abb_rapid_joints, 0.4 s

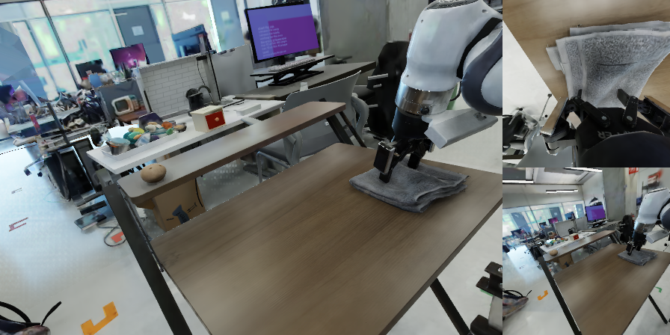R joints -25 52 5 -110 -47 178 35, 618 -137 13, 27 -4 -96, 18 98 0, 82. Camera 285 426 357, 79 -46 -40, -57 -80 -20
MoveAbsJ [-24.8,52.4,5.5,-109.9,-47.3,178.0,35.2], vmax, fine, tool0;
g_MoveTo 82.4;

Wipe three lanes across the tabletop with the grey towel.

MoveAbsJ [-23.1,65.6,10.3,-87.7,-41.5,170.9,28.6], vmax, fine, tool0;
g_MoveTo 81.6;
